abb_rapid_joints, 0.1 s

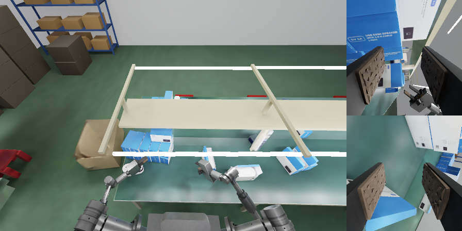R joints 107 -90 -100 -119 26 76 -87, 418 -138 230, 58 42 -70, 54 44 72, 41. L joints 94 105 -96 -93 -108 43 13, 475 282 219, 69 -73 3, -8 -3 100, 39. Camera -63 32 1364, 66 2 -75, 2 -100 -1
T_ROB_R: MoveAbsJ [107.1,-90.2,-100.4,-118.9,25.6,76.5,-86.9], vmax, fine, tool0;
T_ROB_R: g_MoveTo 40.9;
T_ROB_L: MoveAbsJ [94.3,104.6,-96.1,-93.3,-107.8,42.8,13.2], vmax, fine, tool0;
T_ROB_L: g_MoveTo 39.3;

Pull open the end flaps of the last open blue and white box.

T_ROB_R: MoveAbsJ [103.4,-88.9,-96.7,-123.0,26.7,85.0,-83.1], vmax, fine, tool0;
T_ROB_R: g_MoveTo 40.2;
T_ROB_L: MoveAbsJ [95.7,95.2,-83.8,-102.3,-85.0,33.2,-2.9], vmax, fine, tool0;
T_ROB_L: g_MoveTo 39.6;
